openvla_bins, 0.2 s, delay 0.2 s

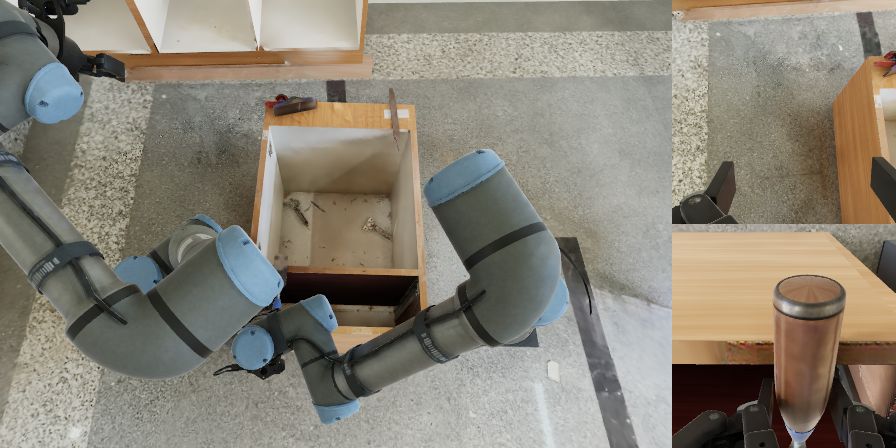R -153 241 1034, -1 6 100, -100 -2 0, 40. L -479 -299 823, 1 -7 100, 100 1 -1, 88. Camera 1065, 1 -40 -92

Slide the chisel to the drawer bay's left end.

129 127 117 128 128 128 163 128 128 128 128 128 128 255
